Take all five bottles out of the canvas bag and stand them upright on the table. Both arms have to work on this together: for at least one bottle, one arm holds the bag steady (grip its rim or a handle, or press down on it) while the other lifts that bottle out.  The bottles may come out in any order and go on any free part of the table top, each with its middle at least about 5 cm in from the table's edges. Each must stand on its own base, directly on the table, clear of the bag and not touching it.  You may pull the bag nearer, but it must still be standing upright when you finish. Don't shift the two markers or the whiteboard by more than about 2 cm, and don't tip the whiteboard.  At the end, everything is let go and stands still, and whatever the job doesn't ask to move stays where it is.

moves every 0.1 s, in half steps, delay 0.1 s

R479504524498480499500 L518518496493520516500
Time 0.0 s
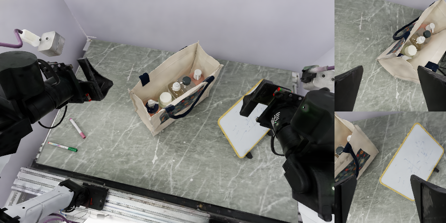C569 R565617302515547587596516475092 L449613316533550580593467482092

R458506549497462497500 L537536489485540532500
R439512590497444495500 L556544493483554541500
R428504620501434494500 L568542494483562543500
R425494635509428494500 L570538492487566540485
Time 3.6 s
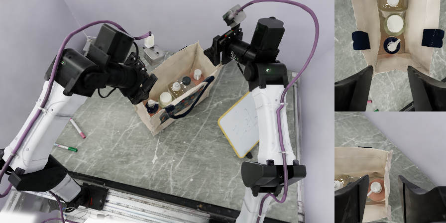C569 R536631362441530575578498563051 L479633320547581534559500419059

R500508502
R500508502
R505542497486502491500 L512526499495506515500
R510578491477502481500 L524550498493512530500
R509590494475502479500 L551584506489524542500
R504606501475502481500 L569630512483532549500
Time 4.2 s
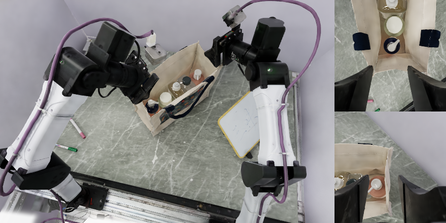C569 R537631360442534574578497562051 L481631319546581535556503417059

R502606508476502487500 L538662512473530552500
R496594511479500491500 L497664507469528551500
R492578510484498493500 L466636512474516537500
R490568509486498495500 L459610526483506525500
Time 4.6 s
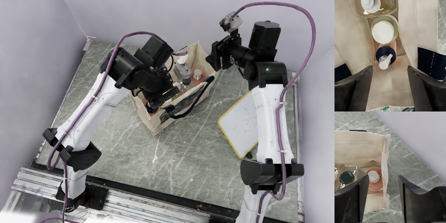C569 R539639360445542572579497561051 L490650320534592519542504409059

R489552507491498496500 L463602519486500518500
R489540507493498496500 L476586510491500512500
R489540507493498496500 L485558499496502507500
R489540507493498496500 L491534496500504502500
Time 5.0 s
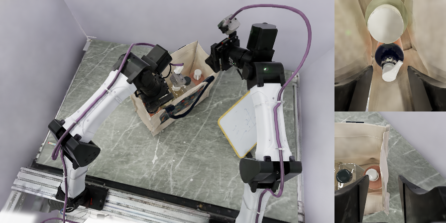C569 R539641360446544571579498561051 L483666321522597509542498409059

R489534507493498497500 L494514499
R493524506 L496506501
R497508503 L499506502
R502494500 L498510500
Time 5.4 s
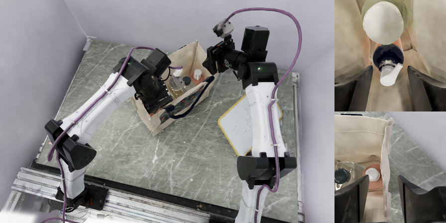C569 R537647361446548569578499562051 L483668321523597510542499409059

R502486500 L498512499
R502486500 L495512497
R502488500 L495510497
R502492500 L496506499
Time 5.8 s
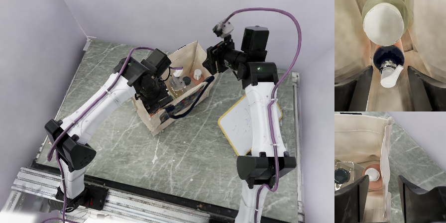C569 R537647361446548569578499562051 L483668321523597510541499409059

R502496500
R502496500
R502496500
R502496500
R502496500
R500496500
R500496500
R500496500
R500496500
R500496500
R500496498
hold
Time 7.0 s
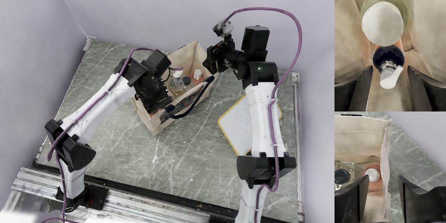C569 R537646361446547569578499562051 L483669321523597509540499408059

hold
hold
R500500498500500500460 L500500498499500502460
R500500498500500500460 L500500498499500502460
R500500498500500500461 L500500498498500500460
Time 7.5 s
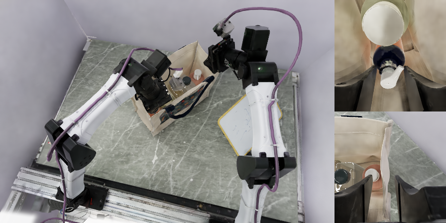C569 R537646361446547569578499562026 L482669321522597510540500408038

R500500498500500500488 L500500498498498500473
R500498500500500500495 L501500498498498500473
L503500497498500500473
hold
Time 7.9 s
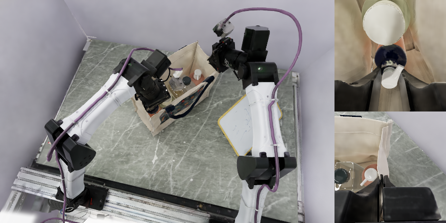C569 R538647361446548569578498562005 L482669321522597510540500408028

hold
L488472484495498503490
L475446473493498506490
L478406485506498499490
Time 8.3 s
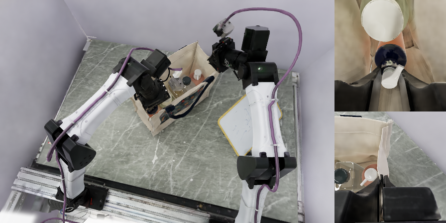C569 R538647361446548569578498562005 L481667320521597509540500408028

L481384498519498491490
L483362496528498481490
L483346488534498471490
R499498504 L492332483540500460490
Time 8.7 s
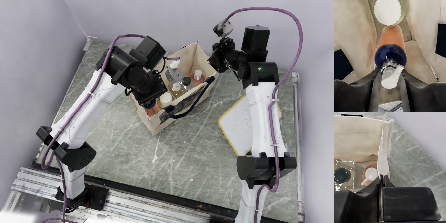C569 R538647360446548569578499562005 L481652320526595516541504409028

R499496504 L501312487548502450490
R499496504 L515302492554504440490
R499496504 L528304497555506436490
R499496504 L536310496554508434490
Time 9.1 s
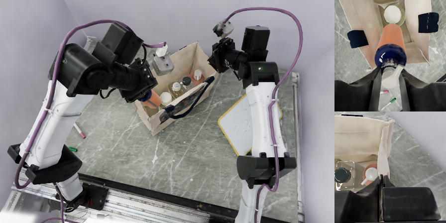C569 R538647360446548569578499562005 L478627316543584533542514410028

R499496504 L543310492554508432490
R499496504 L550316461541510431490
R499498504 L556320431530514427490
R499496504 L574362396507518435490
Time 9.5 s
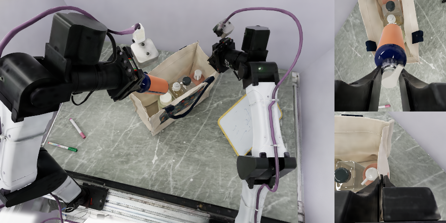C569 R538647360446548569578499562005 L479610313558568544544519412028

R499496504 L585404373487522444490
R499496504 L585466381474518467490
R499498504 L584520402464514488490
R499498504 L571570434466504512490
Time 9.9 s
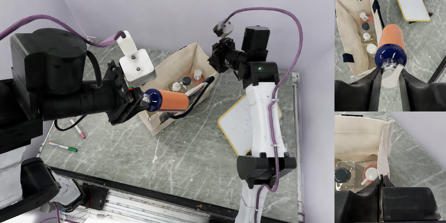C569 R538647360446548569578499562005 L487597294575556536539507408028

R499496504 L562602457468498528490
R499498504 L557622480474494539490
R501498504 L554632493480492546490
R499498504 L548638503484490547490
